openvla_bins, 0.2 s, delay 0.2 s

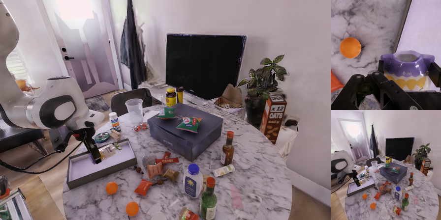R -290 197 674, 12 87 48, -62 -31 72, 66. Camera 588, -6 -88 -47

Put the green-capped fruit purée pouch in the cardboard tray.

107 149 149 128 135 133 74
